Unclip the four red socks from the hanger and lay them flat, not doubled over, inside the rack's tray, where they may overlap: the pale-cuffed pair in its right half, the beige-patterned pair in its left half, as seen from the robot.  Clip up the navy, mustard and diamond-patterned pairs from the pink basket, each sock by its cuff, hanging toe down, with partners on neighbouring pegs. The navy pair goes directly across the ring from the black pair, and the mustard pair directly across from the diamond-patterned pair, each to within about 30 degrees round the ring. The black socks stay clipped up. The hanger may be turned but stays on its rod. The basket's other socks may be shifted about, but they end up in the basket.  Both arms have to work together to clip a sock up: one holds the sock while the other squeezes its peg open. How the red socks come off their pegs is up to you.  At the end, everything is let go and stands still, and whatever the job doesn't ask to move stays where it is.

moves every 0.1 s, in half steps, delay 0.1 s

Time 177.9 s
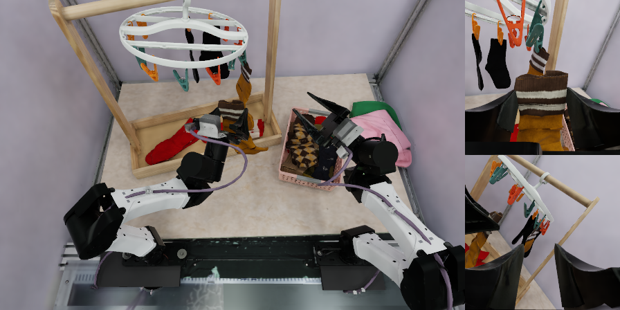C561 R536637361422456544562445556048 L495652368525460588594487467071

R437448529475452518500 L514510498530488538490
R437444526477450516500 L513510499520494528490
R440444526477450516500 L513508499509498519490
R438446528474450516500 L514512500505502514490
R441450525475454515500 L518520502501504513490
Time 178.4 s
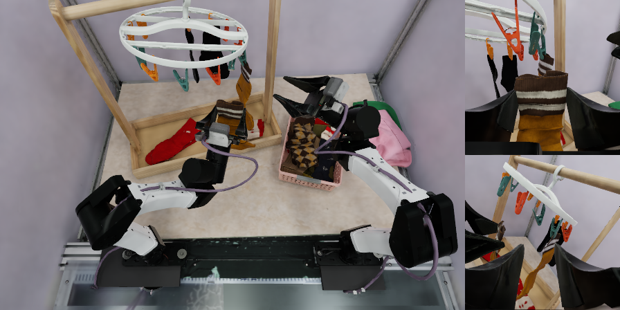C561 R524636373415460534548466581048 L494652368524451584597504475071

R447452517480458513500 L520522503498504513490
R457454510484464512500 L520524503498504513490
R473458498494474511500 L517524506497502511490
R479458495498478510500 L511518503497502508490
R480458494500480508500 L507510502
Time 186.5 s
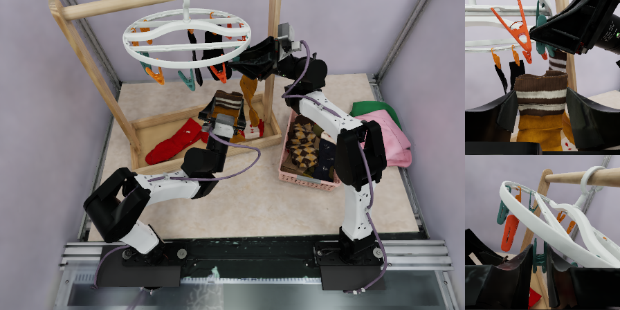C561 R493630390410458494505476597019 L493651379526449582596520482070

R499514499 L500512552512494530490
R499514499 L501512542509496527490
R499514499 L503512535509496524490
R499514499 L502510540508496523490
R500512500 L499516540506494521490
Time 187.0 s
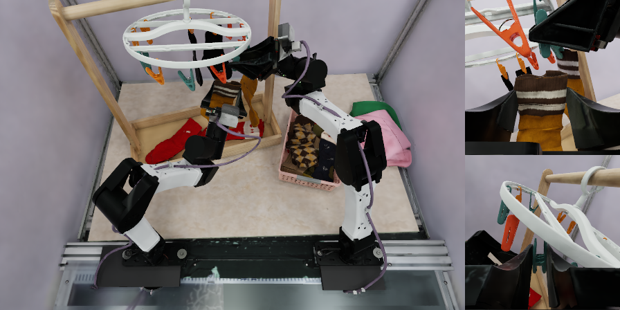C561 R493630390410457494505476597019 L492650387528446579594533489070

R500510500 L497518535505496520490
R497510500 L499518531504496519490
R497508500 L499516531504496516490
R497508500 L499516531504496516490
R497506500 L498518530502496514490
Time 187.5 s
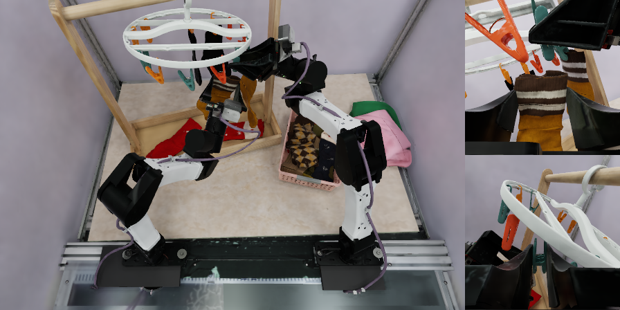C561 R494631390410457494505476597019 L491650391530445578592539492070

R497506500 L498520524501496513490
R497506500 L498520518500498511490
R497506500 L500520514498498510490
R497506500 L501520513500500508490
R499506499 L500520514498498507490
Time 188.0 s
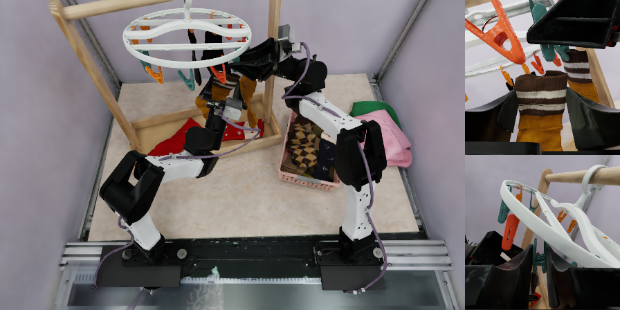C561 R494631390410457494505475597019 L491650392531445578591541493070

R499504499 L500520514498498507490
R499504499 L498520513498498507490
L500512508
L500504503
hold
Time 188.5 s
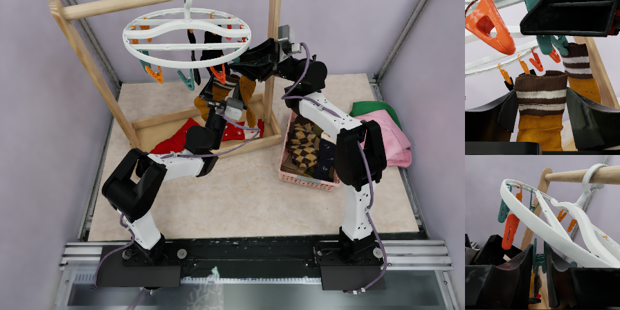C561 R494631390410457494505475597019 L491653394532447578589544494070

hold
hold
hold
hold
hold
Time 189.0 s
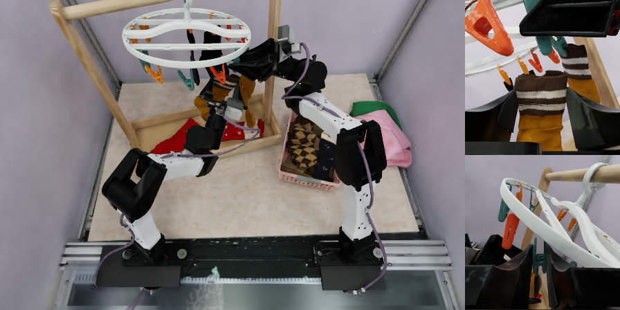C561 R494632390410458494505476597019 L491653394532446578589544494070

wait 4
L504490499500496500490
L509478497501494499490
L513468496503490497490
L514466498503488497490
L514482498500490500490
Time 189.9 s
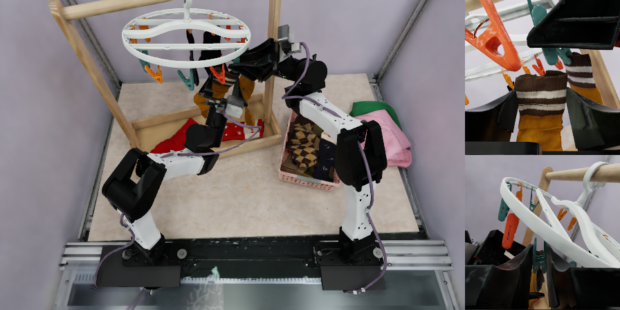C561 R494632390409458494505476597019 L491648394530443577590543497070

L510500502496492501490
L504514504493494504490
L504516504493496504490
L506514503494498503490
L506512503494498503490
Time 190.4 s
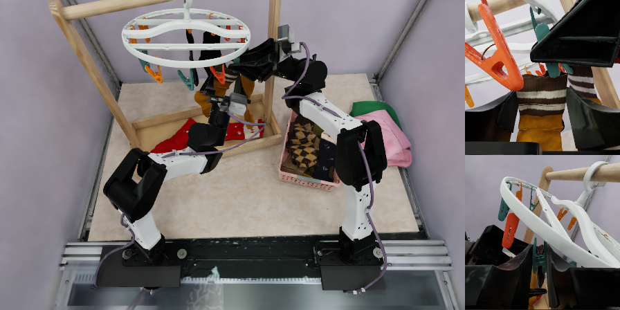C561 R494632390409458494505476597019 L491646394527442577591543501070

L507512502494498503490
L507512502494498503490
L506508503
L503504503
hold
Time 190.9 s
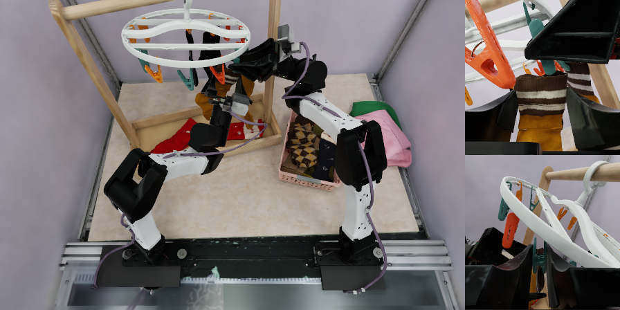C561 R494632390409458494505477597019 L492648394526444579590544501070

hold
L499496499
L499496499
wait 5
L499498496
L499498493
L500494492
L502492490
L503488489
L503484489
L507472488
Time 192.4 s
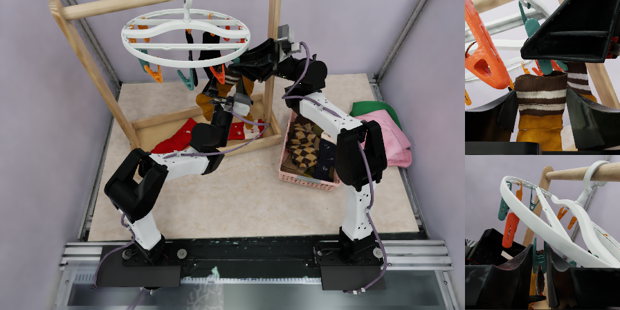C561 R494632390409458494504477597019 L493648394527445579590544500071

L509458486
L507460488
L500468489
L493476490
L492478491
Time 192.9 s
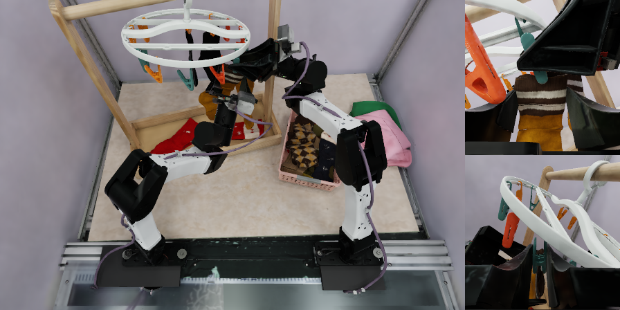C561 R494632390409458494504477597019 L495646393527445579590544500071

L492476491
L490476490
L493476490
L495480491
L499492496
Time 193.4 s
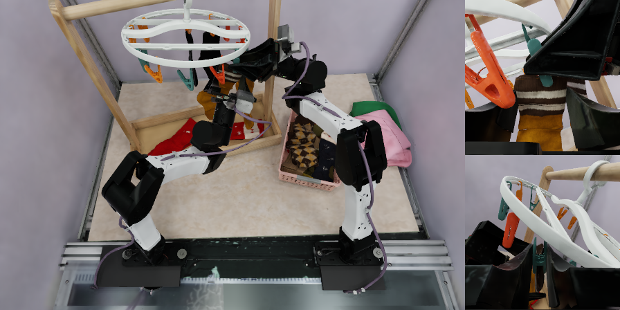C561 R494632390409458494504477597019 L494643393526445579590544501071

L501498499
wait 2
L503494497
L504490496
L503492497
L503494497
R500500500501504501514 L503494497
R499500496501506501508 L503494497
